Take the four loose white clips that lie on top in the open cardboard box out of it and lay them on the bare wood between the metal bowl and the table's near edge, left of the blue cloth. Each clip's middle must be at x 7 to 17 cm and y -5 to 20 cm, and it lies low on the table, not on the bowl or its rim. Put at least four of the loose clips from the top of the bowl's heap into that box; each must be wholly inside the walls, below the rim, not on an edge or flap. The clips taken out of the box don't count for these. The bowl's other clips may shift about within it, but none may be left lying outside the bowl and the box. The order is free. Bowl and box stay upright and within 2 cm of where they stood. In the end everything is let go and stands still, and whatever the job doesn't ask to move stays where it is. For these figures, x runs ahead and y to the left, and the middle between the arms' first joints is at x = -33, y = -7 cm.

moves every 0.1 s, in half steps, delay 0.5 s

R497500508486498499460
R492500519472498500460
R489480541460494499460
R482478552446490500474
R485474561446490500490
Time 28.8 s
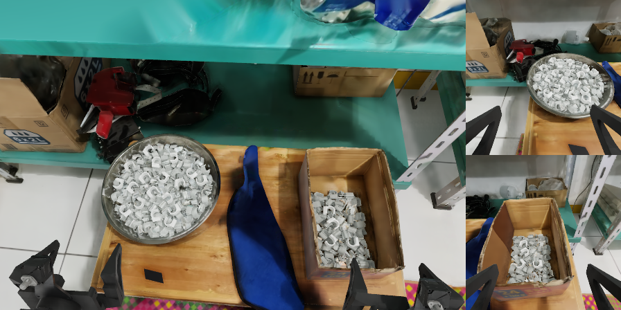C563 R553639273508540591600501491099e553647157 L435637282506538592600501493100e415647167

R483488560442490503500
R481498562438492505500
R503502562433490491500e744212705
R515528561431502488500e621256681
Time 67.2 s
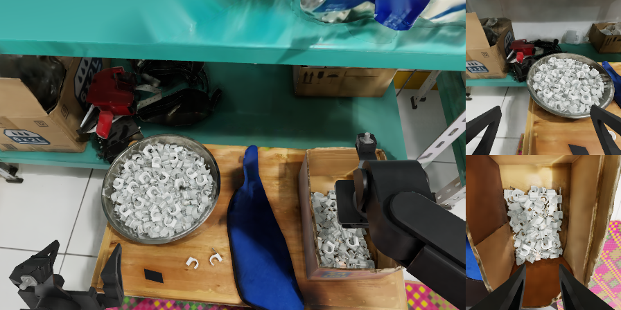C563 R548647293508599508600492495037e588575233 L435637282506538592600501493100e415647167

R482520499
R482512499
R484504501
R484504501
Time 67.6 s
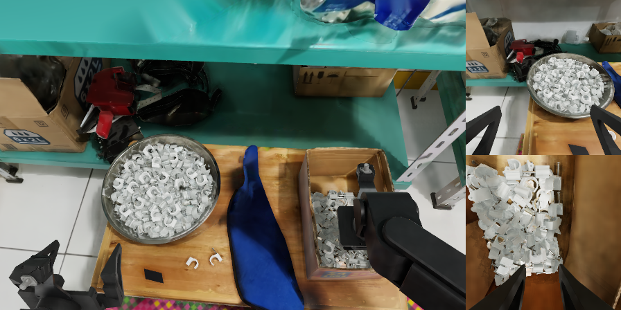C563 R552662289510599505599491493037e588583231 L435637282506538592600501493100e415647167

R484504501
R484504501
R488502501
R494502500
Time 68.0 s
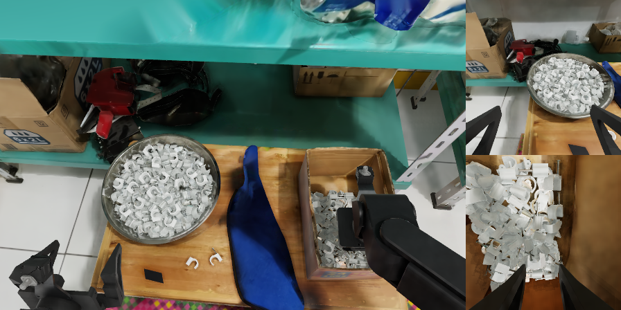C563 R552665289510599505599490493037e587585231 L435637282506538592600501493100e415647167

hold
hold
hold
hold
hold
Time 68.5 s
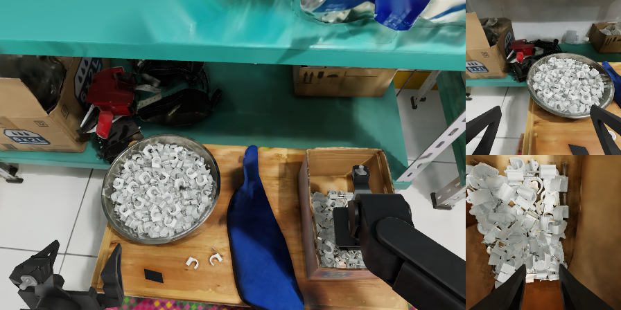C563 R550665289509599505599491494037e586585232 L435637282506538592600501493100e415647167

hold
R498506498
R498512496
R498516494
R500516496
R500514500
R502514500
R500512500
R502510500
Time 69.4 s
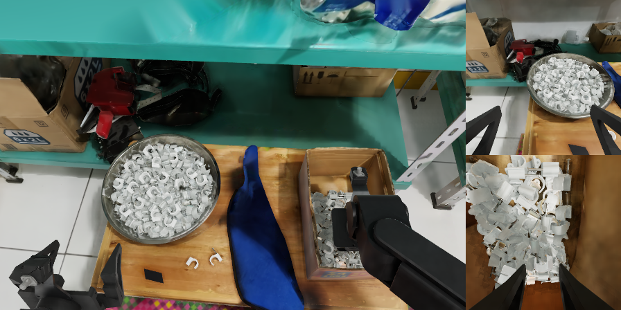C563 R550666289509599505599491494037e585586232 L435637282506538592600501493100e415647167

R500504502
hold
R500504500500500500471
R502504500500500500471
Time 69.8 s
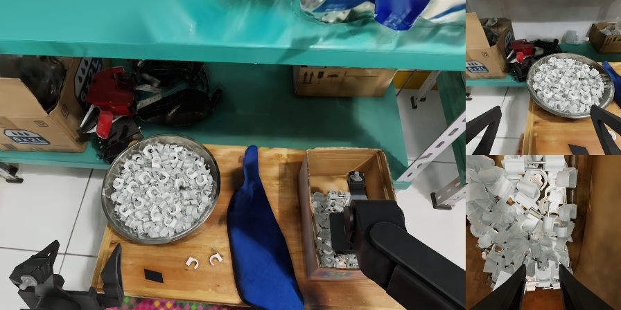C563 R550670288509599504599491494037e585587231 L435637282506538592600501493100e415647167

R504502498500502500484
R506502498500502500487
R506502498500500500487
R506502498500500498487
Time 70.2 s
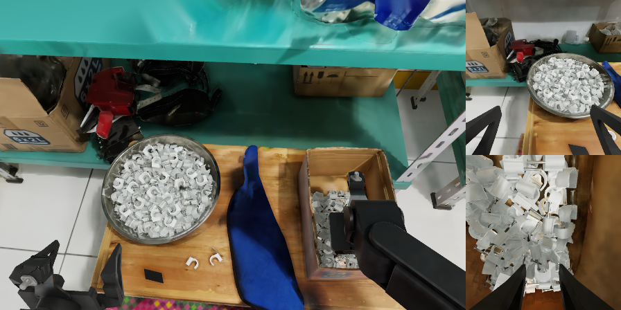C563 R550670289509599505599491494031e584588231 L435637282506538592600501493100e415647167

R504502498
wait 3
R504490502
R506480505
R503446514
R504412522
R495370533506498501490
R483350532508496501490
R451374516508490503490
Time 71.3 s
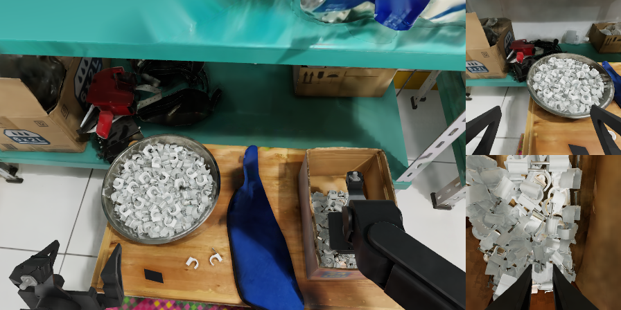C563 R549670288509600504599492494021e584587232 L435637282506538592600501493100e415647167

R426406500506486503490
R394456479506480505490
R363488469506472505490
R346510459505468508490e433510540
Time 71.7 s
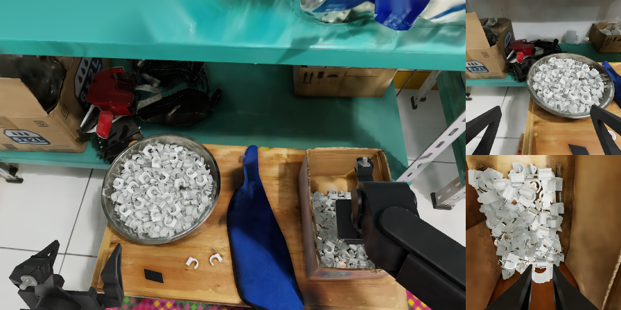C563 R550655290509600502599491492021e586580233 L435637282506538592600501493100e415647167

R354526454505472508490e429520536
R370534453502476504490
R370540455502476504490
R370548453504478504490
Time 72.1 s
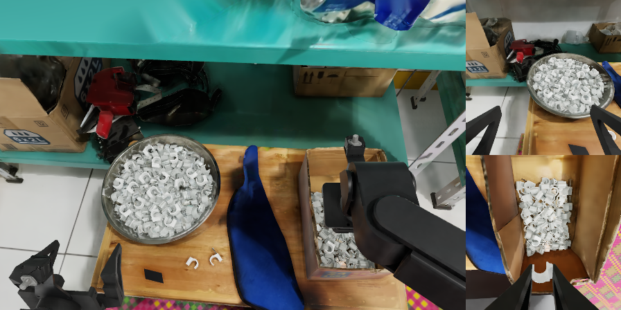C563 R537641290507600506600493496021e584573236 L435637282506538592600501493100e415647167

R374550454504480506490
R390564461502482504490
R407574470502484502490
R447574488500492500490
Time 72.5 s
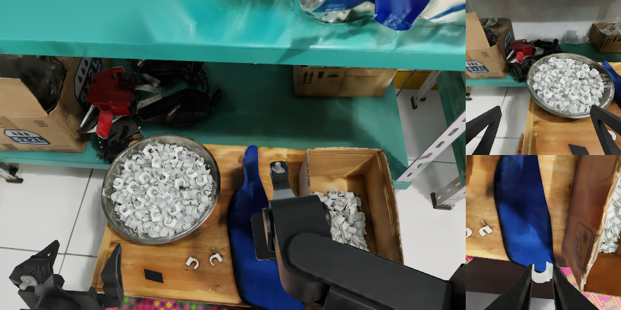C563 R511648283502599510599497511021e571579242 L435637282506538592600501493100e415647167

R474566498
R495548510
R495536510e483528489
R493522509e485522491
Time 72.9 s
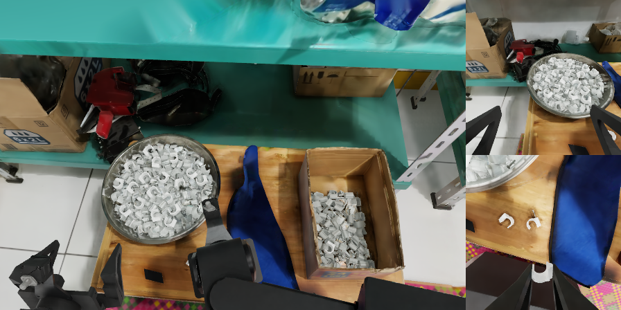C563 R487660274496599513597501525021e555590244 L435637282506538592600501493100e415647167

R490516503
R489504509
R489498513
R489496507
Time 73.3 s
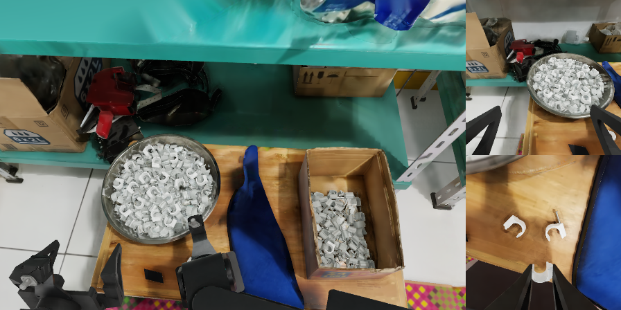C563 R482673273496599513596500527021e548599242 L435637282506538592600501493100e415647167

R492496505
R492496503502500500514
R492496505502500500512
R492496503502498502509
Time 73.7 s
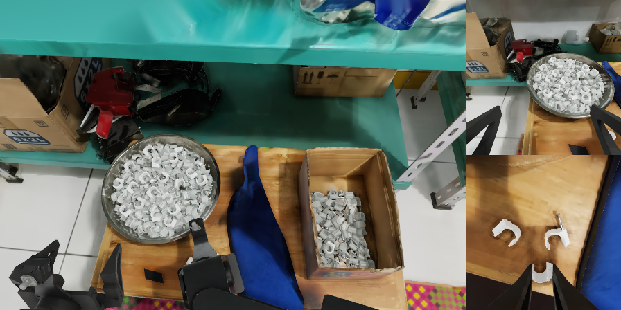C563 R482677273497599512596500527021e547602240 L435637282506538592600501493100e415647167

R492492505
R494494504
R494494502
R494494502
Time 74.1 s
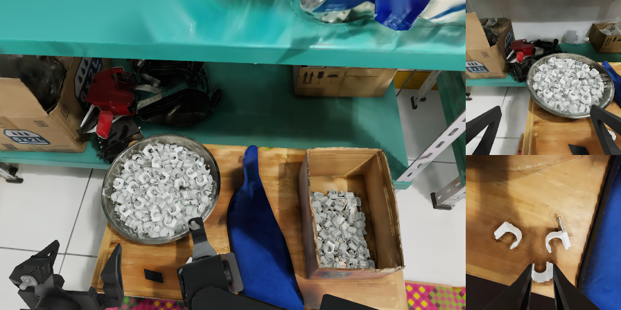C563 R482677273497599512596500526027e547602240 L435637282506538592600501493100e415647167

R496494502
R498496502
R498496502
hold
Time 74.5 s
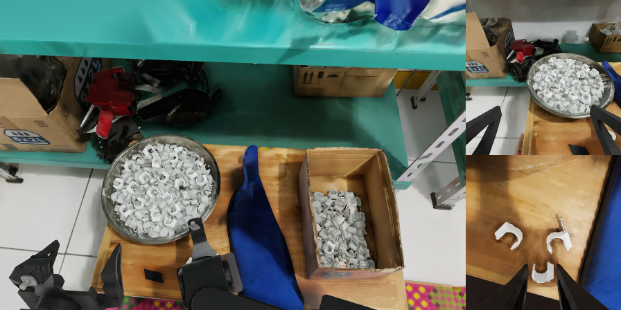C563 R482677273496599513596500527031e546602240 L435637282506538592600501493100e415647167

R502480506
R507464507
R513424509500502500516
R519392510500502502516
R556394525500506504509
R591412531496510504500
R621432532492516505500
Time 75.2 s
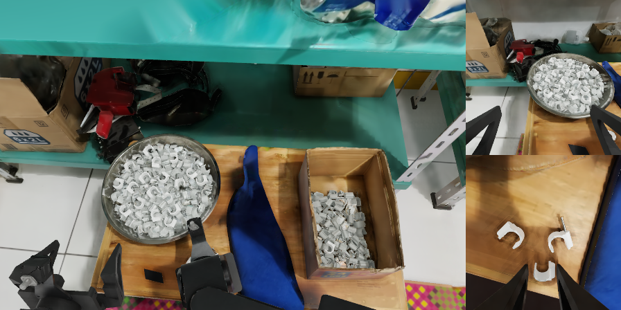C563 R481676273497599512596500527031e547601240 L435637282506538592600501493100e415647167

R623436536492516505500
R624440538492516505500
R624444540492518505500
R630454541492520505500
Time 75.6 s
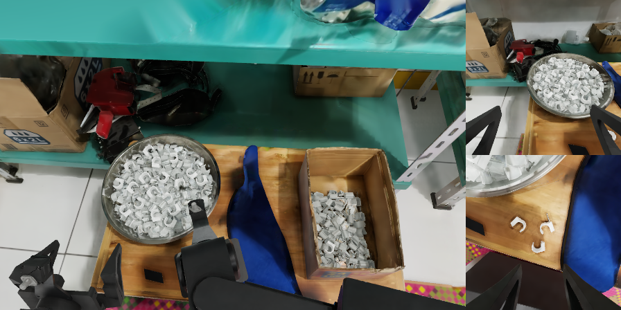C563 R487658276495599511597502524046e554591244 L435637282506538592600501493100e415647167

R636462543490522503500
R636480543490526501500
R632492541490528501500
R596532516492520501500e532488479
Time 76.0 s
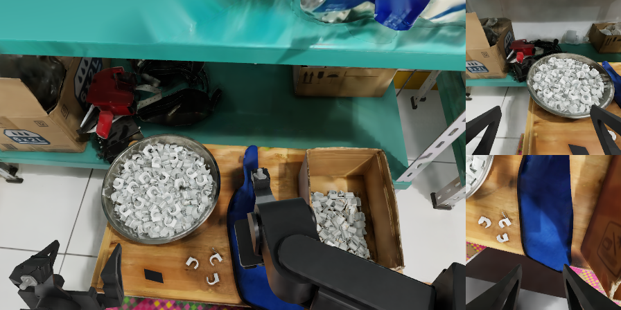C563 R509647282493600504599507514046e573582240 L435637282506538592600501493100e415647167

R566564499496516500500e519508482
R538588473494508497500
R519604460494506497500
R515596461492504497500
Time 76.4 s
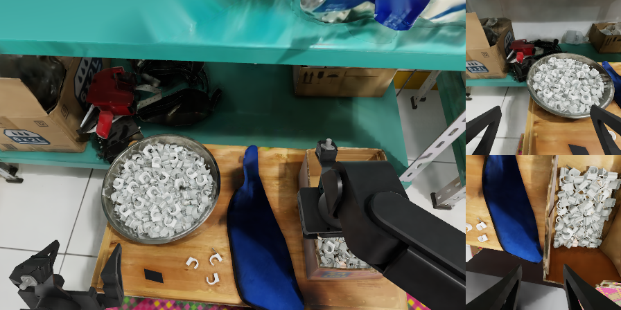C563 R531641288489599497599511503046e585576235 L435637282506538592600501493100e415647167

R512572473494502499500
R513542493
R508530495
R504522496
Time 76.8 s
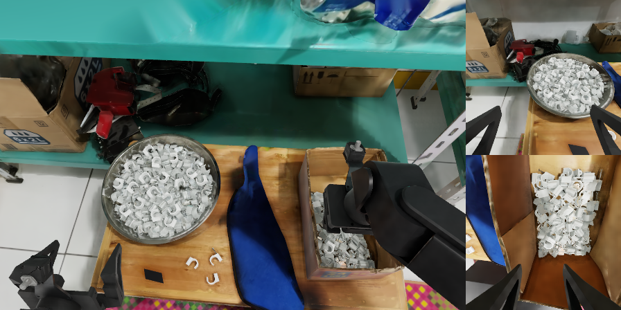C563 R539650289487599499599513496046e588578232 L435637282506538592600501493100e415647167

R503518492
R506512496
R506510496
R506510496
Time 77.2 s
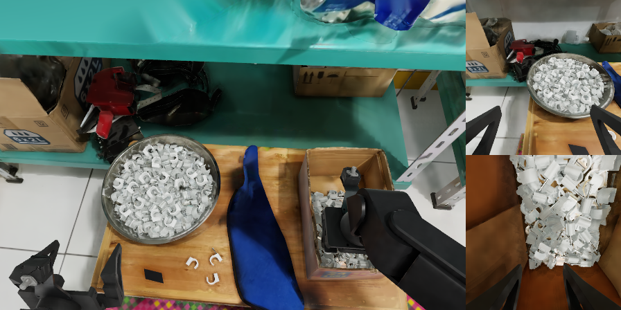C563 R540662286487599497599513494046e588584230 L435637282506538592600501493100e415647167

R506510496
R504508496
R501508494
R500504496
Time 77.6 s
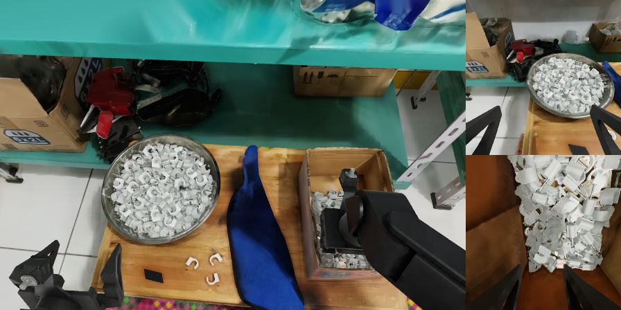C563 R540663286487599497599513494046e587585231 L435637282506538592600501493100e415647167

hold
hold
hold
R502506500
R502512500
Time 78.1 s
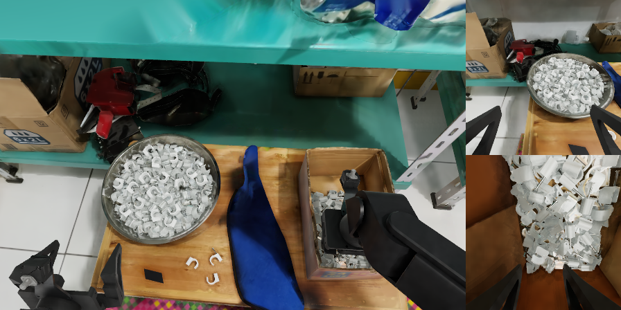C563 R540664285488599496599512494046e587585230 L435637282506538592600501493100e415647167

R504518500
R504520500
R504518500
R504518500
R502514500
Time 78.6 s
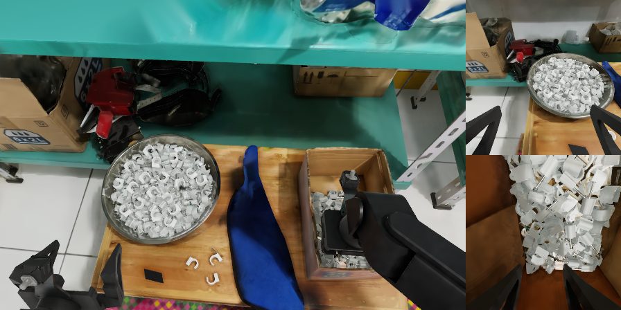C563 R540665285488599496599512494046e587586230 L435637282506538592600501493100e415647167

R502512500
R502506502
hold
R504502502500500498462
